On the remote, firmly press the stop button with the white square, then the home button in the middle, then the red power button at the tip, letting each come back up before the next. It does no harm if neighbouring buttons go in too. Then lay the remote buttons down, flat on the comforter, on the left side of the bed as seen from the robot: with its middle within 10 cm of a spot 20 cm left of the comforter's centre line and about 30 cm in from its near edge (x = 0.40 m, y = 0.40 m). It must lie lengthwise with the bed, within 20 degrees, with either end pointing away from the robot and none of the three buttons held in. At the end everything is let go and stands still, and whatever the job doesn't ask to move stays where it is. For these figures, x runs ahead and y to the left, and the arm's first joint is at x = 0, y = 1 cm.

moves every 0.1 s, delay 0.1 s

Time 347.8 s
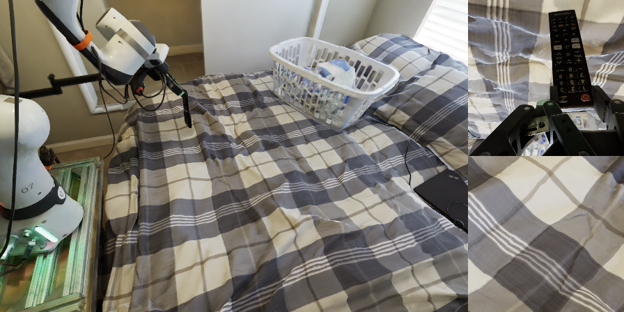C545 R454627460553581527456499590041e390499367

R492504514504507485490
R492504514504506485490
R494503512503505487490
R495503509503504488490
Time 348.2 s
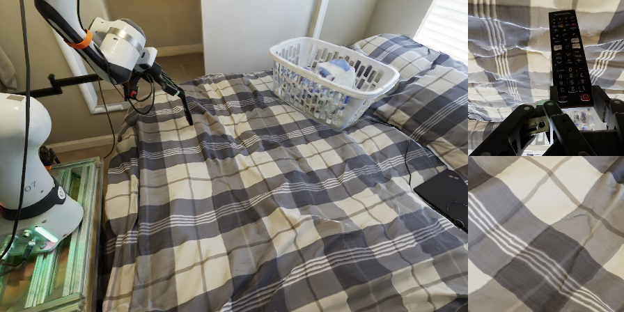C545 R451629464563572527462499593041e386501372

R497502506502504489490
R498502505502503489490
R497502505502503489490
R497502505502503489490
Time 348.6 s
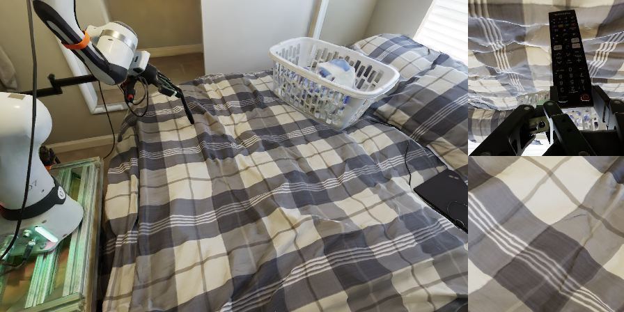C545 R449630466570566526466498594041e383502376

R496502504501503489490
R498500503500502491490
R500499502500501493490
R502497500499500495490
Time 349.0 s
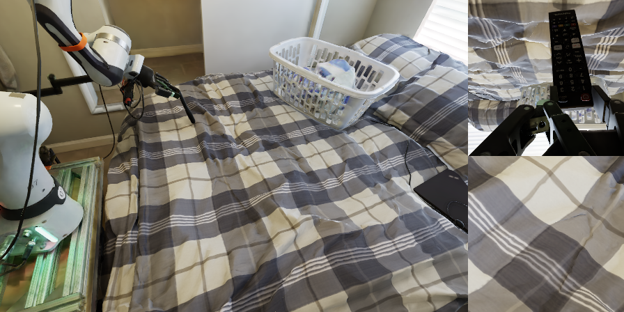C545 R447632468575561525469498595041e381504379

R504496498499500496490
R503496498499499496490
R503496497499499497490
R502497498499499497490
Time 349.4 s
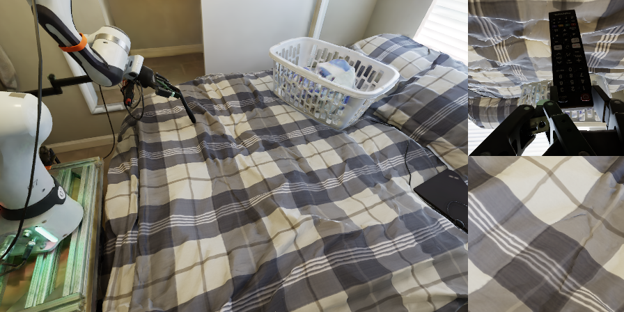C545 R448631468576560525469499595041e380504380

R500498497
R500499497
R500500497
R500500496
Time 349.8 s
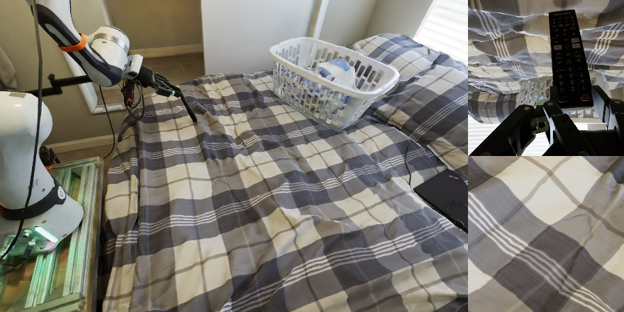C545 R448630468577558526468500595041e380504380

R500501496
R500500497
hold
hold
